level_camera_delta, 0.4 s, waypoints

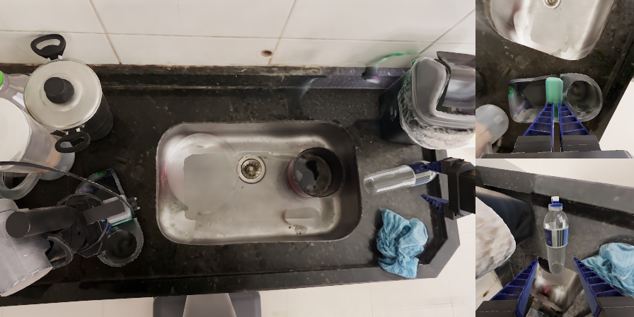R 548 745 95, -15 93 33, 22 36 -91, 75. L -206 769 -2, 27 96 12, 38 1 -92, 11. Camera 1004, 11 98 19, 99 -11 0

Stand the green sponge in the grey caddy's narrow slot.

R501501500500500500499 L500510499500500500489
